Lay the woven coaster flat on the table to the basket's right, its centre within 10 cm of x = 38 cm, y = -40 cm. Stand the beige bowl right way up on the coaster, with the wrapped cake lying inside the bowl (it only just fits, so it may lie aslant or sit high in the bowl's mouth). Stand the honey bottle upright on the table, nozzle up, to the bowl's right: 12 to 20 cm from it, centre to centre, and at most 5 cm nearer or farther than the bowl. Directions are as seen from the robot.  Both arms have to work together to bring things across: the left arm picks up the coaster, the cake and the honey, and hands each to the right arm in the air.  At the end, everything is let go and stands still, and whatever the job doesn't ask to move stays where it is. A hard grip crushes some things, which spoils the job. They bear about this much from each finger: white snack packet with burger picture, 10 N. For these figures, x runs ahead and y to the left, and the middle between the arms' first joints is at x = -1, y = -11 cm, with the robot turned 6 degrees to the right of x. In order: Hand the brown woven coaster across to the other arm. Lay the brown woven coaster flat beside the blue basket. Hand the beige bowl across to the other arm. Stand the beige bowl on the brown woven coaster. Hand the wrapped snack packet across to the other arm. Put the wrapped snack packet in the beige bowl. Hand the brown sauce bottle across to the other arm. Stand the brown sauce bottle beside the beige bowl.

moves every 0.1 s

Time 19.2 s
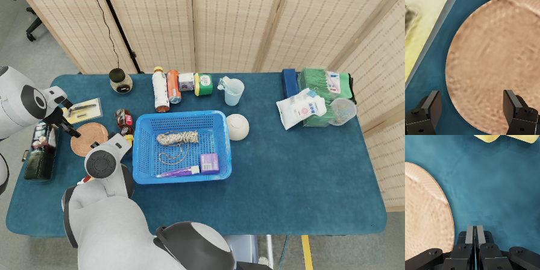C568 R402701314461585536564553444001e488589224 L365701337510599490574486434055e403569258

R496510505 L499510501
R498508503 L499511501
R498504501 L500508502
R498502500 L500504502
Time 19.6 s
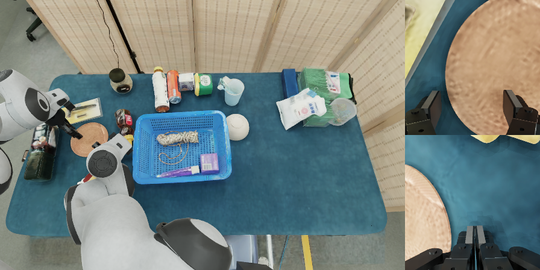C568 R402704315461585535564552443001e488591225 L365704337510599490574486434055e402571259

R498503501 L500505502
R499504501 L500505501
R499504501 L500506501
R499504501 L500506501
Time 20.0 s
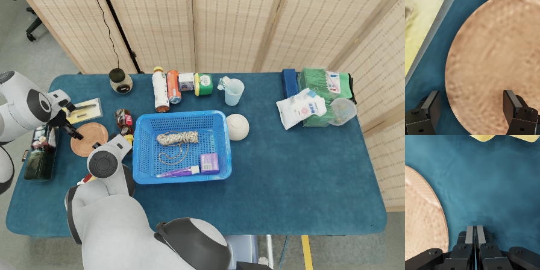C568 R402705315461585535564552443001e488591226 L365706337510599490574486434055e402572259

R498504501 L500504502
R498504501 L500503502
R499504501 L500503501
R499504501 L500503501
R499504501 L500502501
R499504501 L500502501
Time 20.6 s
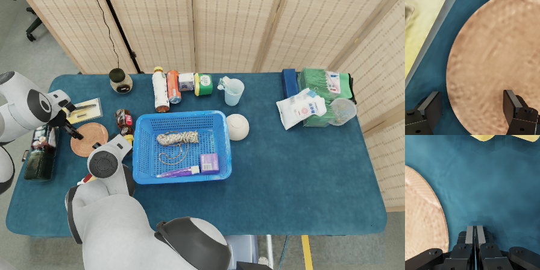C568 R402705315461585536563553443001e488592226 L365706337510599490574486434055e402572259

R499504501 L501502501
R499504501
R499504501
R499504501
R500504500
R500504500
R500504500
R500504500
R500504500
R500504500 L500499499
R500503500 L500497499
R500503500 L501496499
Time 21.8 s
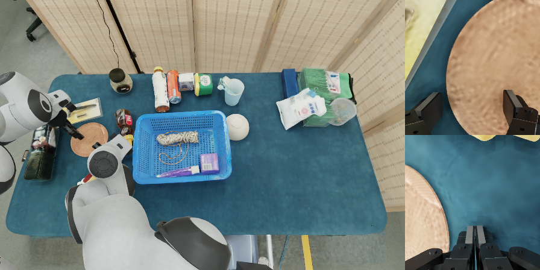C568 R402705315461585536563553444001e488592226 L365707337510599490574486434055e402572260

R500503500 L501495498
R500503500 L502497497
R500503500 L503499496
R500503500 L504499495
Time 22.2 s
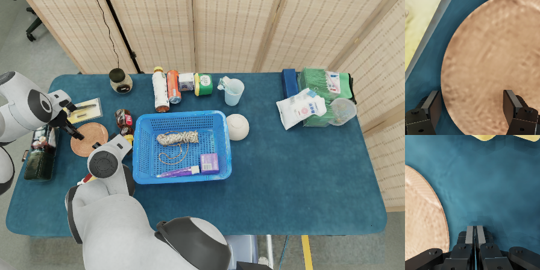C568 R402705315461585536563553444001e488592226 L367706337510599490574486434055e402571259

R500503500 L505499494
R500503500 L505499494
R500503500 L504499494
R500503500 L504499494
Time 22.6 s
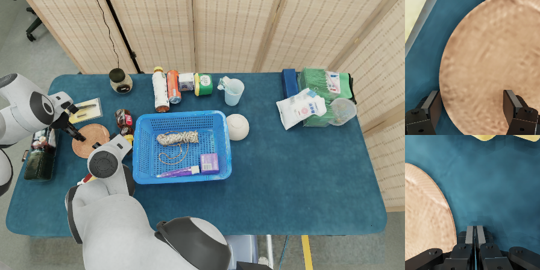C568 R402705315461585536563553444001e488592226 L369706335510599490574486434055e403570258

R500503500 L505499494
R500503500 L505499494
R500503500 L505499494
R500503500 L505499495
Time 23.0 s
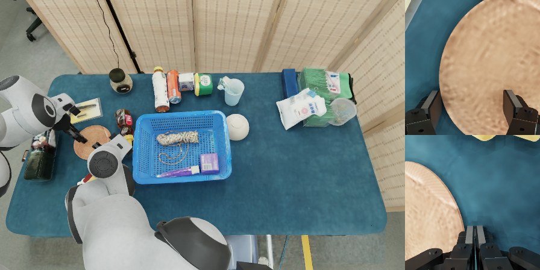C568 R402705315461585536563553444001e488592226 L371706333510599490574486434055e404568257

R500503500 L505499495
R500503500 L505499495
R500503500 L505499494
R500503500 L504499494
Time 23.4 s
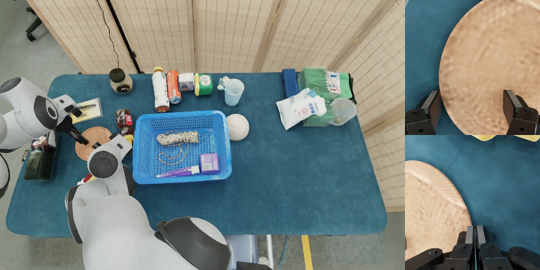C568 R402705315461585536563553444001e488592226 L373706331510599490574486434055e405567256

R500503500 L504500495
R500503500 L503500496
R500503500 L504500495
R500503500 L504500495
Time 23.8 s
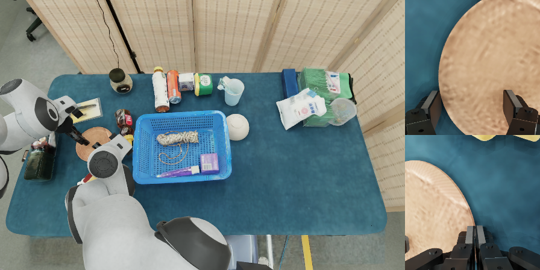C568 R402705315461585536563553444001e488592226 L373706331510599491574487434055e405566256

R500503500 L504499495
R500503500 L504499496
R500503500 L504499496
R500503500 L504499496
R500503500 L504499496
R500503500 L504499496
R500503500 L503499496
R500503500 L503499496
R500503500 L503499496
R500503500 L503499496
R500503500 L503499496
R500503500 L503499496
R500503500 L505500496
R500503500 L506500497
R500503500 L506500497
R500503500 L505500497
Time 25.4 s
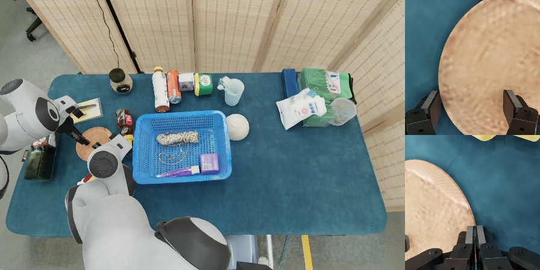C568 R402705315461585536563553444001e488592226 L373706331510599492574487434055e405566255

R500503500 L505497496505499496500
R500503500 L505494495512498492500
R500503500 L504492493515497489500
R500503500 L504493492512497488500
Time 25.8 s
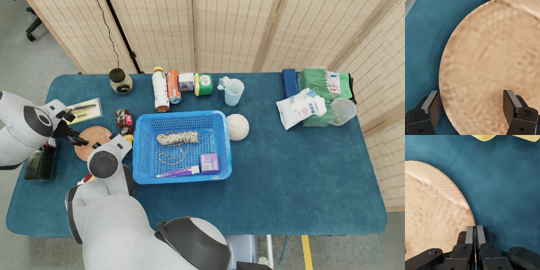C568 R402705315461585536563553444001e488592226 L373703330520598508576490435055e401563250

R500503500 L508494497510496487500
R499503500 L509495498509495487500
R499503500 L508494496507493486500
R499503501 L508493496506492485500
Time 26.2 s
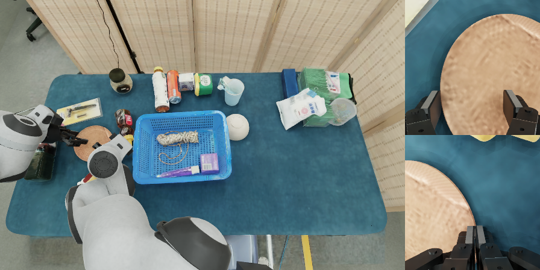C568 R402705315461585536563553444001e488592226 L374701331535591523580484442055e394562245

R499503501 L510492497504493485500
R499503501 L510493496503493485500
R499503500 L510493497500493484500
R499503500 L510493496498494484500
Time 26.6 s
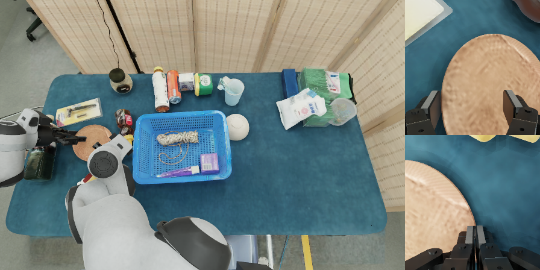C568 R402705315461585536563553444001e488592226 L375696331551580532582467453055e389563241

R499504501 L509492495495497484500
R499504501 L509491495494498483500
R499504500 L505491495493499483500
R500504500 L495490499494499486500
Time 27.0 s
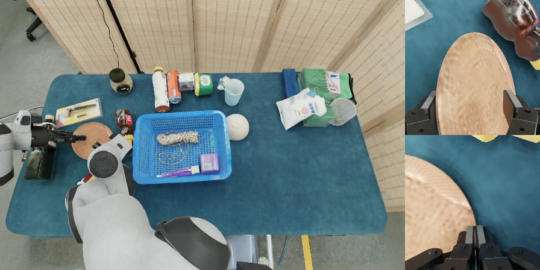C568 R401705315461585536563553444001e488592226 L379693329567569528573446458055e385566241

R500503499 L495488500494502485500
R500503500 L498489500494503485500
R500501499 L498490499495503486500
R501498499 L499490497497503488500
